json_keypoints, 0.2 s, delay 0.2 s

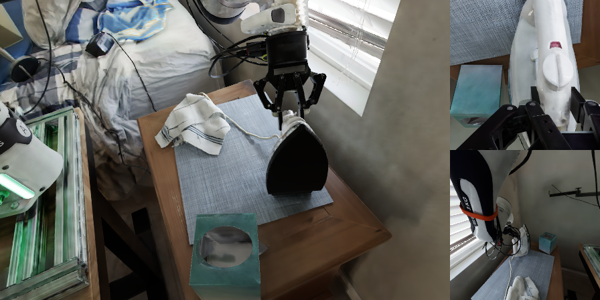R 523 -169 175, -24 -56 -80, 91 -41 1, 36. Camera 284 -493 546, 19 65 -74, 90 -41 -13
{"arm": {"points": [551.2, -101.9, 270.7, 496.9, -157.1, 174.8, 548.3, -180.0, 175.4]}}

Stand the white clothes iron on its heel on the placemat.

{"arm": {"points": [548.8, -100.9, 261.0, 507.1, -170.6, 172.1, 525.4, -178.7, 172.1]}}
